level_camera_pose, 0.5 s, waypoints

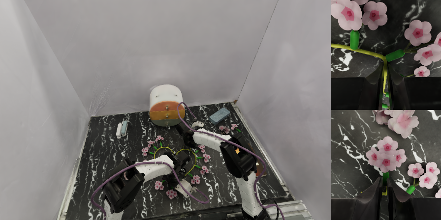R 144 858 535, 29 78 55, 89 -1 -46, 9. L 3 876 316, 10 99 -8, -68 1 -73, 5. Camera 892, -2 72 70, 100 3 0
R536714384529578555589499454009 L501719329510599492432501427005

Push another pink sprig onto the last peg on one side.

R537715383530578554589498453000 L500719329510599491432500427000
